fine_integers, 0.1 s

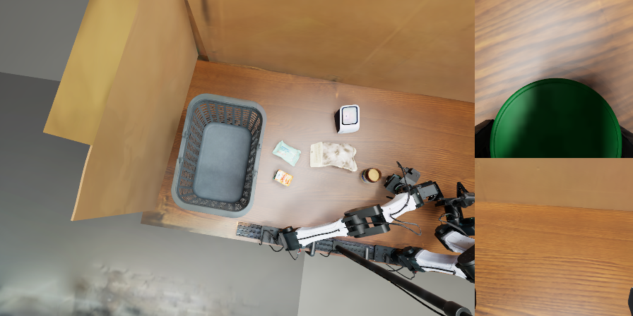R 331 -381 123, 97 15 -17, 15 -99 -1, 98. L 321 -221 21, 41 -16 -90, -36 -93 0, 67. Camera 129 475 1315, 14 2 -99, 16 -99 0
33082,-38081,12297,-23211,-1561,-19524,9835,32105,-22131,2145,29350,-5488,6819,6652

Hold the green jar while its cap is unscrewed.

33082,-38082,12297,-23212,-1560,-19524,9920,32246,-22022,2069,29432,-5391,6938,5560
